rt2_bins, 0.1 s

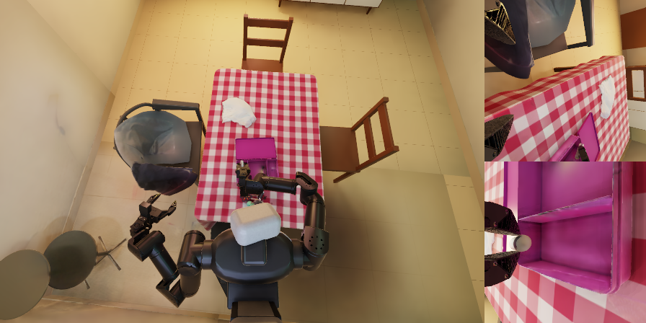R 510 27 68, 65 3 -76, -5 100 0, 20. L 273 442 204, 75 -32 -57, -38 -92 1, 92. Camera 74 45 1368, 33 -1 -94, -1 -100 1

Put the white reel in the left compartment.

0 128 128 122 128 128 128 255 128 128 128 128 128 128 0
